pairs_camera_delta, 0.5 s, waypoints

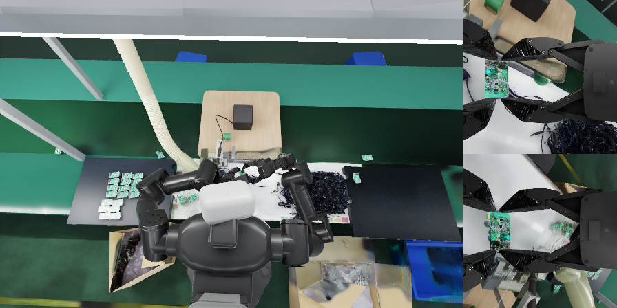R 74 107 1264, -68 30 67, -39 -92 2, 56. L 55 115 1263, 46 -17 87, 38 92 -2, 56. Camera 1407, -1 -39 -92

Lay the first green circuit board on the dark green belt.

R: position x=+1 y=+0 z=+0 grip=-12 | L: position x=+0 y=+0 z=+0 grip=+15
